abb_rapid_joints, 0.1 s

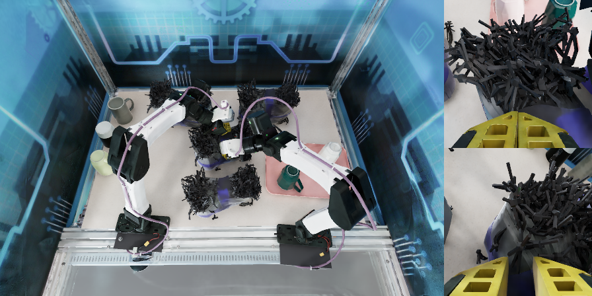R joints 38 83 61 -23 -36 -67, 243 10 191, 8 81 -58, 84 26 48, 18. L joints -26 106 91 -47 45 53, 331 3 194, -4 -77 -64, -100 4 1, 0. Camera -197 -9 963, 50 3 -86, 7 -100 0
T_ROB_R: MoveAbsJ [38.4,83.5,60.6,-22.9,-35.8,-67.5], vmax, fine, tool0;
T_ROB_R: g_MoveTo 18.0;
T_ROB_L: MoveAbsJ [-26.4,106.1,90.8,-47.5,45.2,53.2], vmax, fine, tool0;
T_ROB_L: g_MoveTo 0.0;

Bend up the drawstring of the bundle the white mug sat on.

T_ROB_R: MoveAbsJ [38.5,83.7,60.8,-22.9,-36.8,-67.8], vmax, fine, tool0;
T_ROB_R: g_MoveTo 19.3;
T_ROB_L: MoveAbsJ [-26.2,105.5,88.9,-46.3,44.1,53.2], vmax, fine, tool0;
